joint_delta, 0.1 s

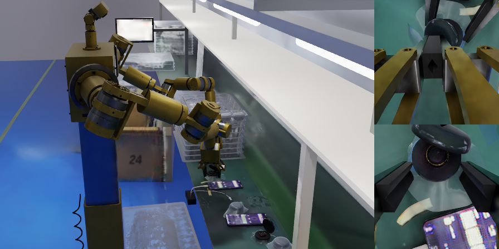R joints -29 92 13 -39 70 49 -20, 461 75 17, 16 47 -87, 95 -31 1, 54. L joints 30 82 -33 -66 -59 84 24, 482 113 69, 3 -34 -94, -100 -9 0, 0. Camera 83 -1766 958, 13 93 -34, 99 -14 0

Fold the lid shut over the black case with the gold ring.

R500500500500500500500484 L507506504497506496492500
